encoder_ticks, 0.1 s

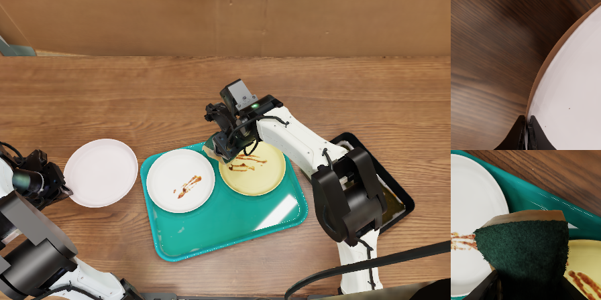R joints 32 122 97 -47 -17 -7, 385 49 92, 11 40 -91, 68 -69 -23, 36. L joints 44 101 72 -65 18 7, 254 423 110, 19 -26 -95, 57 -76 32, 3. Camera -22 30 915, 44 1 -90, 1 -100 -1
2410,3439,3149,1510,1859,1973,36,2552,3199,2872,1314,2254,2131,3

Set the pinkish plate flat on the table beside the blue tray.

2410,3439,3149,1510,1859,1973,31,2604,3298,2906,1385,2261,2137,0
